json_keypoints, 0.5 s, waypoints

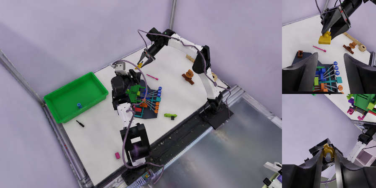R 428 -24 268, 5 84 -55, -78 -31 -54, 23. L 377 55 295, 55 -84 -1, -76 -50 40, 57. Camera -167 411 1055, 45 -33 -83, -60 -80 0
{"right": {"points": [423.0, -124.5, 333.9, 445.4, -17.4, 280.1, 411.6, -30.9, 256.7]}, "left": {"points": [311.4, 155.2, 295.7, 347.6, 35.3, 310.5, 406.7, 74.2, 279.3]}}

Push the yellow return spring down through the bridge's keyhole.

{"right": {"points": [418.4, -118.1, 338.3, 416.6, -8.4, 288.6, 399.5, -14.4, 280.2]}, "left": {"points": [312.5, 155.0, 300.5, 345.9, 34.1, 314.8, 406.0, 72.2, 282.9]}}
